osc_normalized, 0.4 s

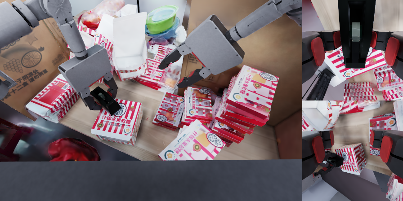R 632 -98 313, 28 50 -82, -41 -71 -57, 106. L 564 248 189, 0 0 -100, 73 -68 0, 52. Base. Head 0 54. Camera 137 0 801, 58 1 -82, -1 -100 -1

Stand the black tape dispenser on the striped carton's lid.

[0.001, -0.003, -0.001, 0.000, 0.000, 0.000, -1.00, -0.320, -0.411, -0.011, 0.002, 0.009, -0.293, 0.23, 0.000, 0.000, -0.013, 0.000, 0.000]
